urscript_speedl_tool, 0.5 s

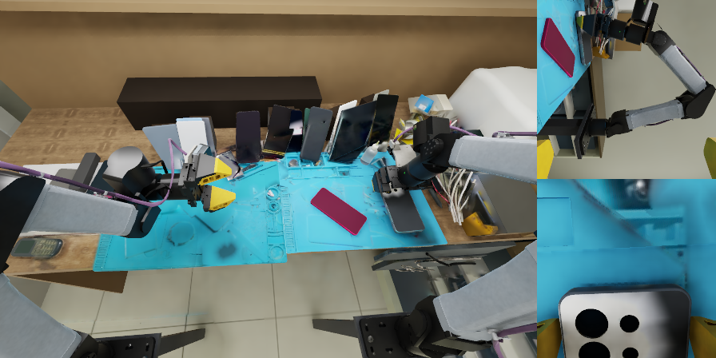R 389 542 328, 11 96 25, 99 -12 4, 77. L -72 410 240, 100 0 6, 0 -100 2, 92. Camera 565, 3 85 53, 100 -4 0

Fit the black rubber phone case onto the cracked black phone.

speedl(in_tool([0.000, 0.004, 0.007, 0.14, 0.00, 0.03]), a=5) # right
rq_move(59) # right
speedl(in_tool([0.000, 0.000, 0.000, 0.00, 0.00, 0.00]), a=5) # left
rq_move(0) # left
